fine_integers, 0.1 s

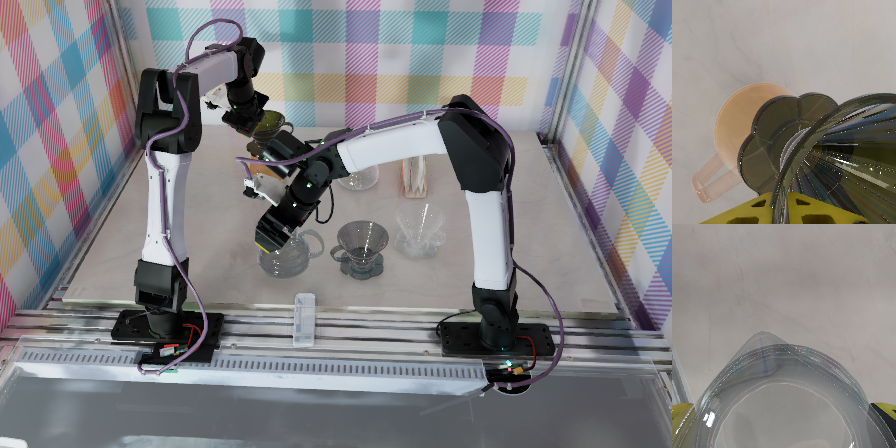R 159 117 119, 18 48 -86, 94 -35 0, 72. L 482 213 160, 44 1 -90, 81 -44 39, 4. Camera -695 -44 843, 77 4 -63, 5 -100 0
15877,11703,11931,-22785,-15734,-6258,7182,48222,21343,15984,24288,15107,5686,415

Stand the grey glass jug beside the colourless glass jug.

16087,11160,18180,-22725,-15139,-6853,4475,48089,21347,15890,24307,15111,5686,0
